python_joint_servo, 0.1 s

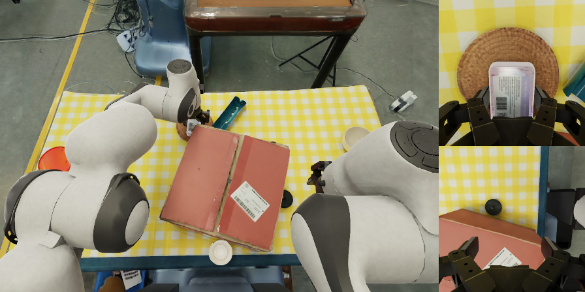R joints 0 -41 0 -153 0 112 46, 327 -253 321, 0 0 -100, -100 2 0, 85. L joints -9 51 -6 -82 4 132 -57, 698 69 38, -1 -3 -100, -6 -100 3, 58. Camera 228 -34 876, 40 0 -91, -1 -100 -1
right.servo_j([-0.008, -0.722, 0.004, -2.678, -0.004, 1.950, 0.804])
right.gripper.move(0.085)
left.servo_j([-0.154, 0.885, -0.109, -1.431, 0.073, 2.304, -1.003])
left.gripper.move(0.058)

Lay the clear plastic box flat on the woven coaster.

left.servo_j([-0.162, 0.892, -0.099, -1.391, 0.098, 2.275, -1.028])
left.gripper.move(0.018)
